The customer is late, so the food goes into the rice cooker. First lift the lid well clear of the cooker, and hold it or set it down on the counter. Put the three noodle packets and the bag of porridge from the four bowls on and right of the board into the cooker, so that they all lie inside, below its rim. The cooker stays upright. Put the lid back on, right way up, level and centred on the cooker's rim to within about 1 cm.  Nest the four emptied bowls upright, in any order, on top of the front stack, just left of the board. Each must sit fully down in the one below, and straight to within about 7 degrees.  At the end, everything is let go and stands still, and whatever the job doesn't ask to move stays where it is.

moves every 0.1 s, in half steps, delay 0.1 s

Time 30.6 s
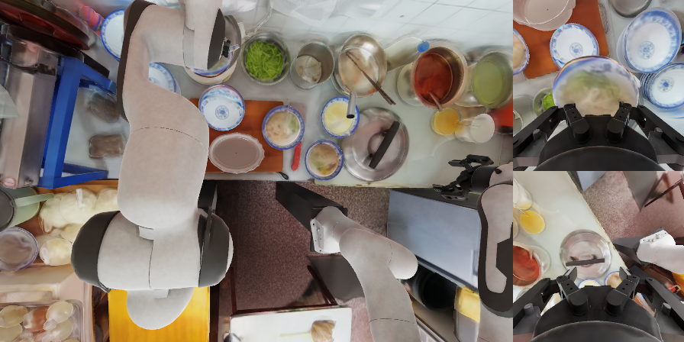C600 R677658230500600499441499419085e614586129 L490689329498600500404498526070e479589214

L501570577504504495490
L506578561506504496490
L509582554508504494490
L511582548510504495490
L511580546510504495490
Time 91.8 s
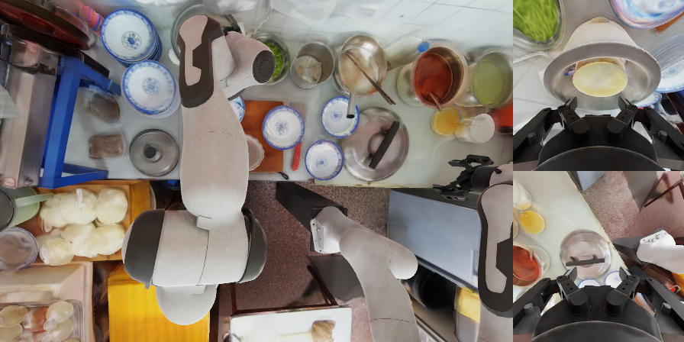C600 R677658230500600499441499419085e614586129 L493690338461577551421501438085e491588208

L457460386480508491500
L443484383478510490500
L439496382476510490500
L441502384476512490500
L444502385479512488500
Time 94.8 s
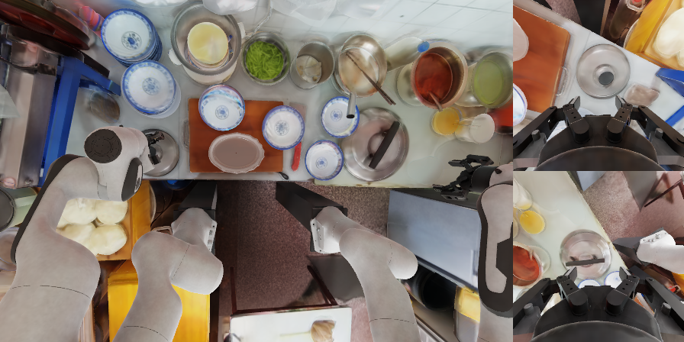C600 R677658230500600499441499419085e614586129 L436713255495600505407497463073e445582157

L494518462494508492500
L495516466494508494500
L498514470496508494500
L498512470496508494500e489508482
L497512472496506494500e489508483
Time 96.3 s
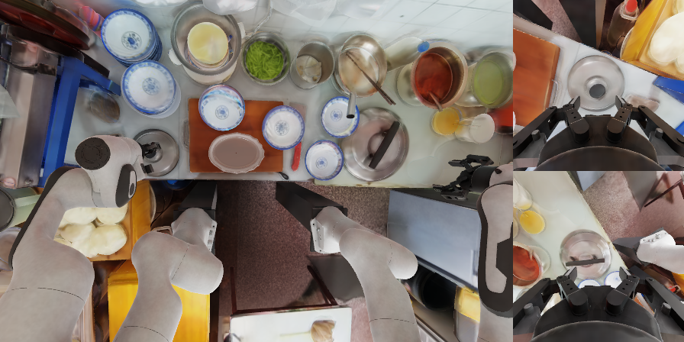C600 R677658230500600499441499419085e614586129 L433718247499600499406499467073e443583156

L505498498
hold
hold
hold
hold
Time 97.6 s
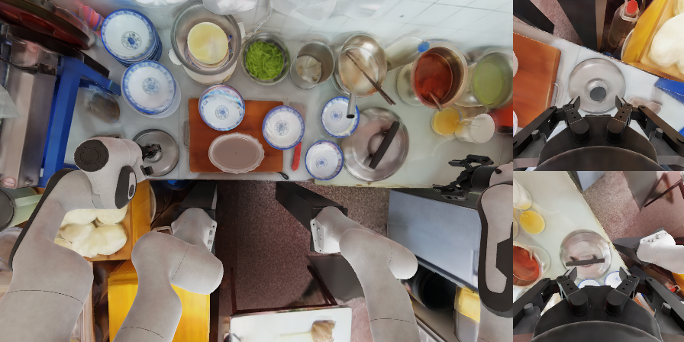C600 R677658230500600499441499419085e614586129 L434720245503600500406502467073e442583158

L494566511500502506500
L492556512499502508500
L487542512499500510500
L485532512499500510500
L483522511501500509500
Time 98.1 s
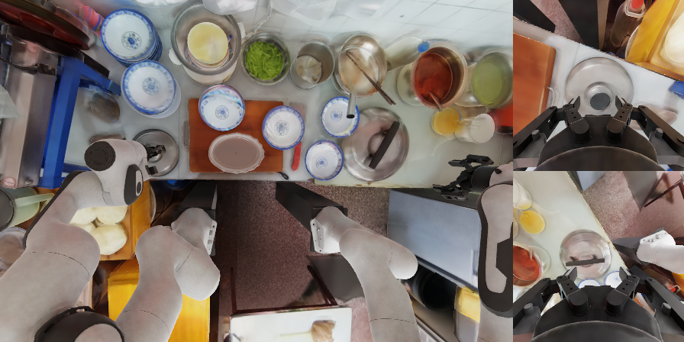C600 R677658230500600499441499419085e614586129 L435730245504600499405503468073e444581171

L483514513501500509500e528494552
L485508514504500508500
L487504514504500508500
L488500517504500508500
L488498517504500508500
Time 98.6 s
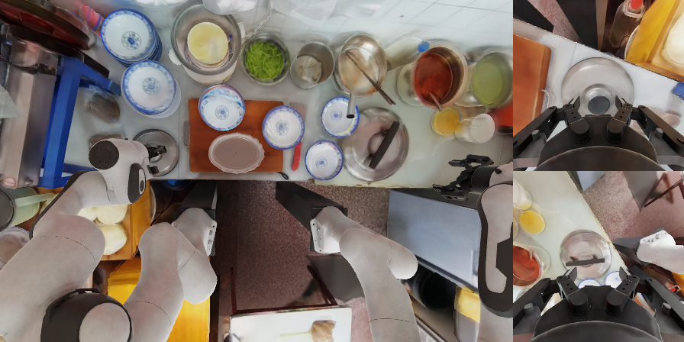C600 R677658230500600499441499419085e614586129 L435732244503600498405502468073e446580176

L488496517504500508460
L485496518504500508460
L485496518504500508460
L488496515502500507460
L490498509501498504460
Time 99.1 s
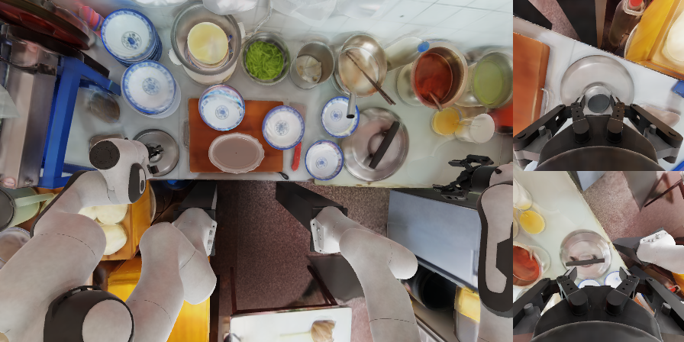C600 R677658230500600499441499419085e614586129 L434732246501600499405501469043e447580178

L494498506501498503460
L497500503502498501461
L499500502500498500463
L502500501501498498463
L504500501501500498463
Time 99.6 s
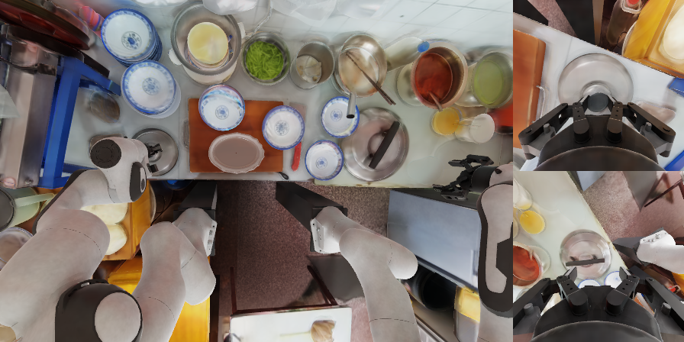C600 R677658230500600499441499419085e614586129 L433732247499600499405499468037e449579179

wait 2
L504498501
L504498501
L504482501
L504466501
L504426501501502498490
L503392499499502497490
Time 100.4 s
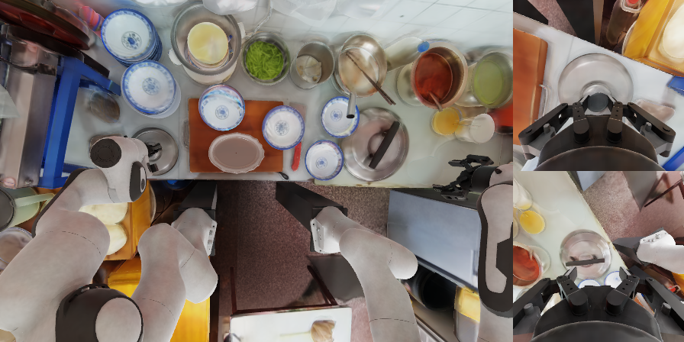C600 R677658230500600499441499419085e614586129 L433729247499600499405498469037e448580173

L499354504503504497490
L497326509505504498490
L504324520507504498490
L513332530507504498490
L528370541
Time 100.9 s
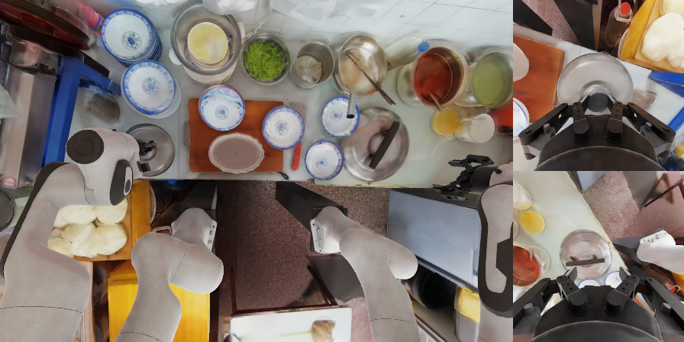C600 R677658230500600499441499419085e614586129 L434704251500600499404500473037e441585149

L536404549500502500490
L544436557497504503490
L545456564494504504490
L545464571492502506490
L540468575492500506490
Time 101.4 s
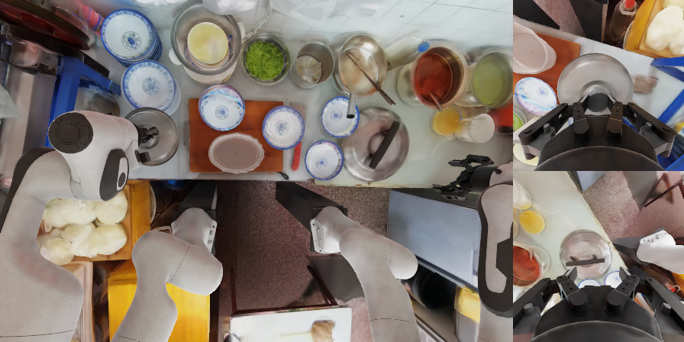C600 R677658230500600499441499419085e614586129 L444690262503600504403504477037e439587148

L536468578491500507490
L534470579491500507490
L533472581491500507490
L533474583491500507490
L532478585493502508490
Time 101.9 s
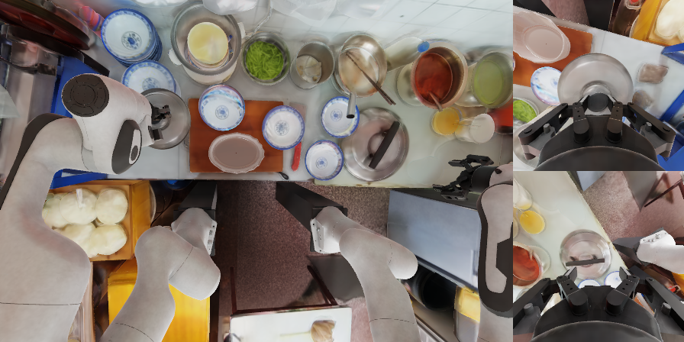C600 R677658230500600499441499419085e614586129 L454685277504600503402504479037e442582162

L532480585493502508490
L531482587493504508490
L531484589493504508490
L531486589495506509490
L532488591495506509490
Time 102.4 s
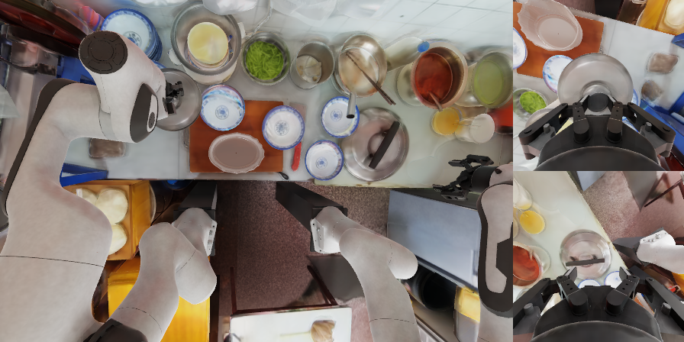C600 R677658230500600499441499419085e614586129 L463682292504600502402504480037e453579178

L532492591495506509490
L533494594496506511490
L530498595496506511490
L532500596495506513490
L531502593494506513490
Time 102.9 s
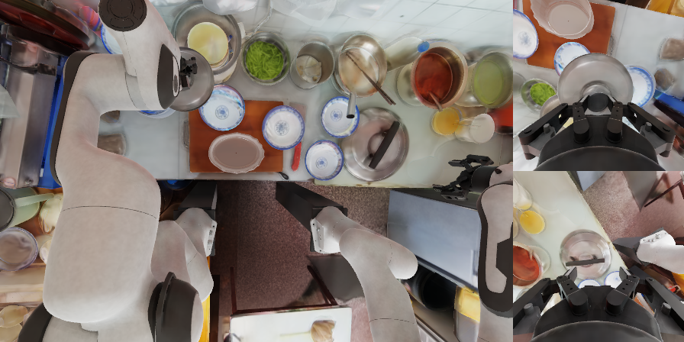C600 R677658230500600499441499419085e614586129 L473680307506600503402506482037e472579192

L532504591494506513490e623548596
L534506590492506512490e603554595
L535508588490506509490
L533508588491506507490
L533508588492506506490
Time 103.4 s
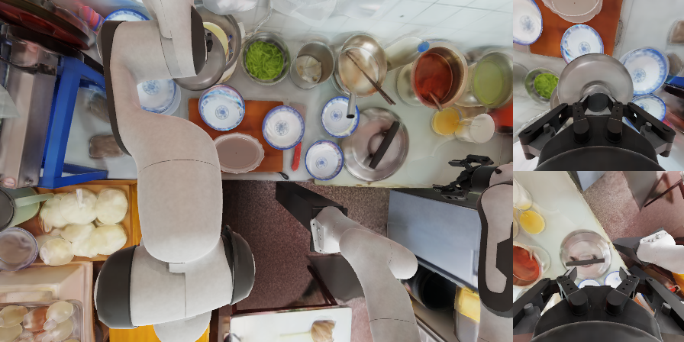C600 R677658230500600499441499419085e614586129 L482679323502600503401502485037e489585205

L519508566492504506490
L517514561492504504490
L513516553492504504490
L514516551491504501490
L509516541491502501490
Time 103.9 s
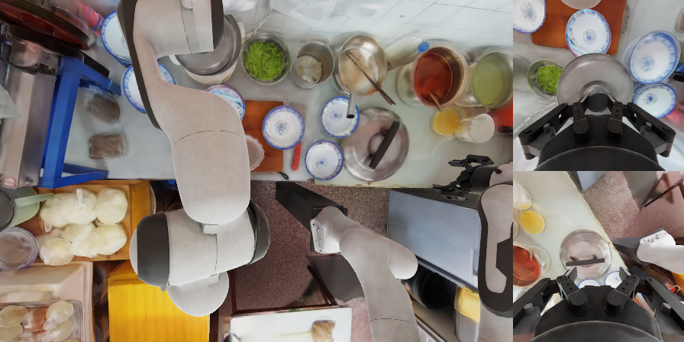C600 R677658230500600499441499419085e614586129 L488680334501600503401501487037e496593214

L503520533493502502490
L500524525493502502490
L498526518493502502490
L497526516494502500490
L495524513494500500490
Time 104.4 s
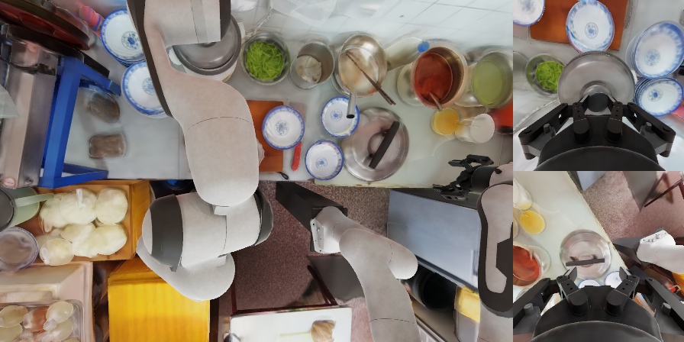C600 R677658230500600499441499419085e614586129 L490683339499600502401500488037e499597219

L495524513494500500490
L495522513494500500490
L495518513494500500490
L495514509494500498490
L494510506494500498490
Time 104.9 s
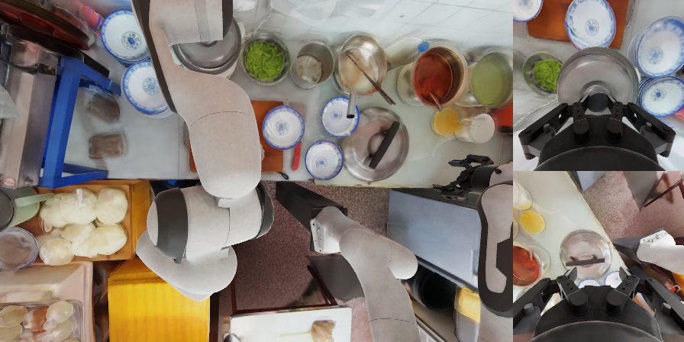C600 R677658230500600499441499419085e614586129 L491686340499600502401499488037e500599221

L492508504494500498490
L492506504494502498490
L493506502494502498490
L493506502
L496504501
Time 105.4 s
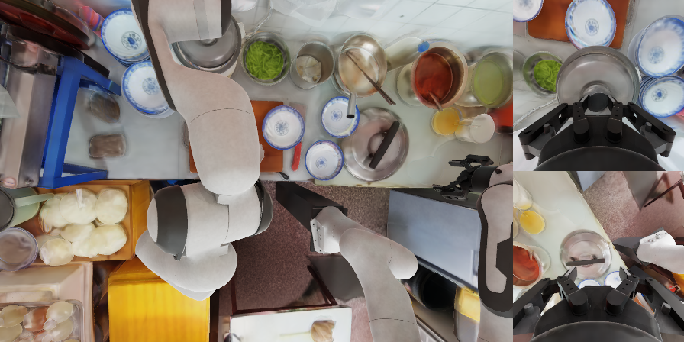C600 R677658230500600499441499419085e614586129 L490687341500600501401500488037e499600222

hold
hold
hold
hold
hold
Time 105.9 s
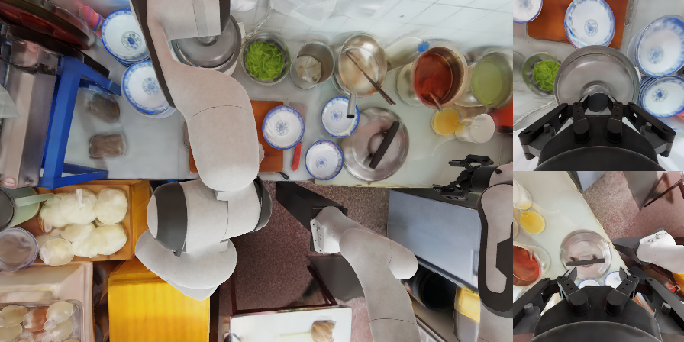C600 R677658230500600499441499419085e614586129 L490687341500600500401500489037e499601223

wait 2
L498502495
L496504492
L496504492
L496504492
L496504492
L496504492
L496502492
L498500495
L498500495500500500531
L498500495500500500531
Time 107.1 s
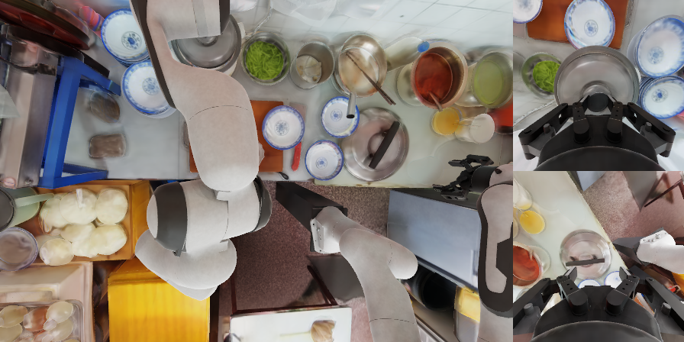C600 R677658230500600499441499419085e614586129 L490687341500600499401500489037e499601223

L498500495500500500531
L499500496500500500524
L501498496502500501516
L503498499502500501508
hold
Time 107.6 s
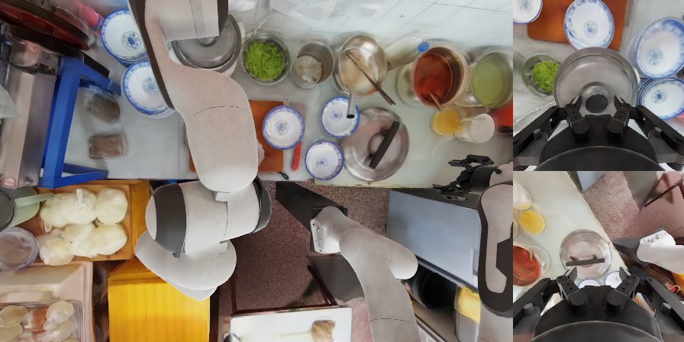C600 R677658230500600499441499419085e614586129 L489687340501600499401500488068e499600223

hold
hold
hold
hold
hold
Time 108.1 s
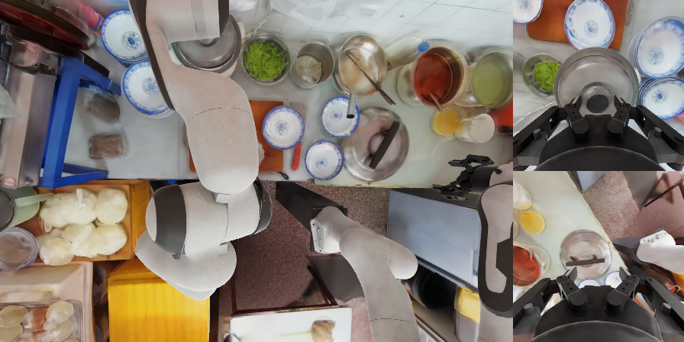C600 R677658230500600499441499419085e614586129 L489687340501600500401500488068e499600222

hold
L500484500
L499466497
L513444486499500504500
L528424474498500506500
L552436459497502509500
L570456446496502511500
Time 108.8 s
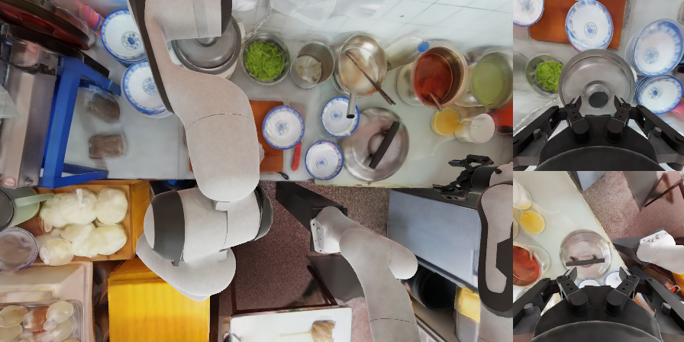C600 R677658230500600499441499419085e614586129 L492679339498600502400498490068e500597219

L579480436495500513500
L579496432493500514500
L576500433495500515500
L571500436497500516500e506476460
L570500438497500516500e503478461
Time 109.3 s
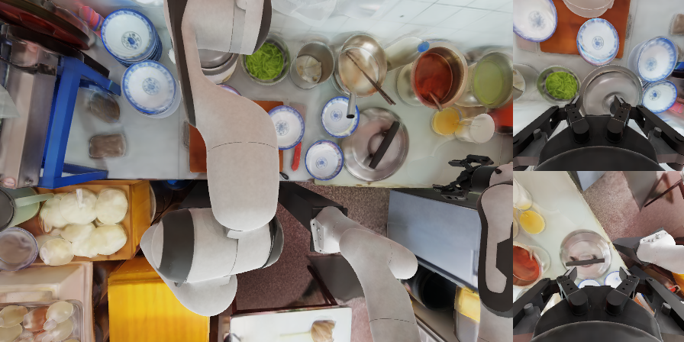C600 R677658230500600499441499419085e614586129 L508677329488599501401488494068e503593210

L572500440499500515500
L573504441500500513500
L575510441500500513500
L575516443499500515495
L572520445499500515495
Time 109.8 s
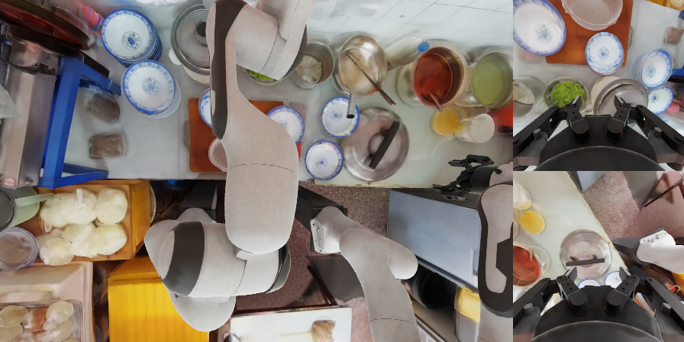C600 R677658230500600499441499419085e614586129 L522678318479598501402479497067e506591204

L571524448499500515493
L568526450499500515500
L566530451500498517494
L565532453500498517500
L564536455500498519494
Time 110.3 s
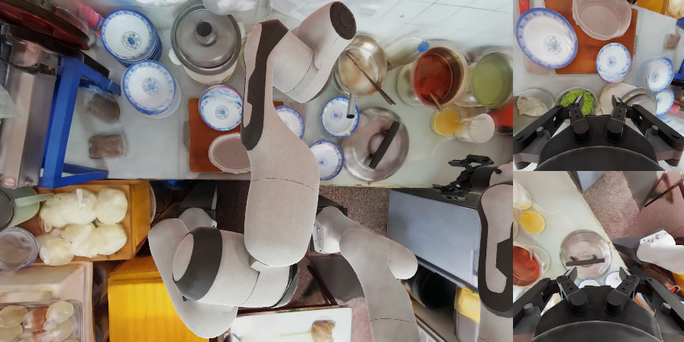C600 R677658230500600499441499419085e614586129 L537683308472596502404472500056e511591199

L566538457499500521500
L564540457499498521494e542528502
L565538459500498523500e545532505
L566536462500498523494
L567532464500498523500
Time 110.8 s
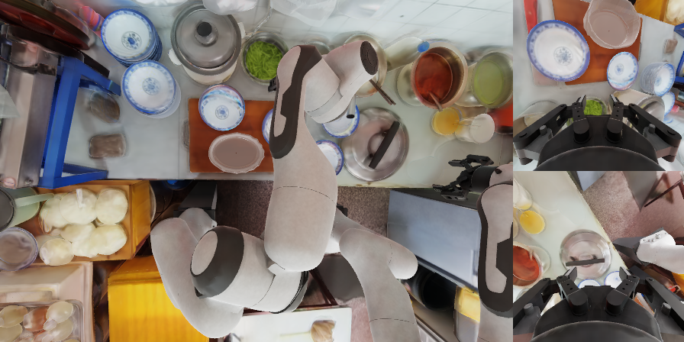C600 R677658230500600499441499419085e614586129 L550691297463593503407463503048e517594197

L569532467500498523494
L571532467500498523500
L572534468502498524494
L574534469502500524500
L574536469502500524495
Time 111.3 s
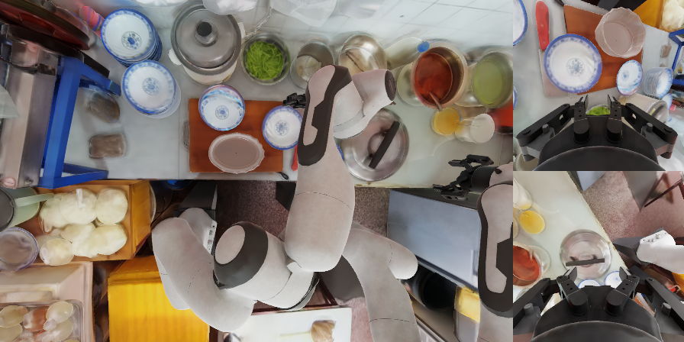C600 R677658230500600499441499419085e614586129 L564697288455589504411455505039e525600195

L574536469502500524500
L572540468502498524494
L572542468502498524500
L573546466502498524500
L571548467503500522500
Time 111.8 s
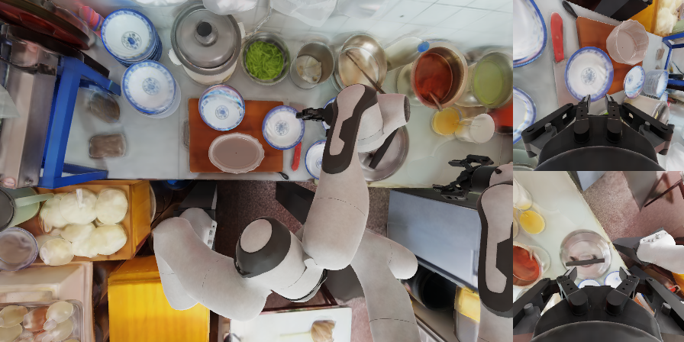C600 R677658230500600499441499419085e614586129 L577704279446584505416446508032e533609194

L554536479502498518500e542574519
L547534480501498515500e537570521
L539530484501496515500
L536528489500496513500
L530524493500496513500
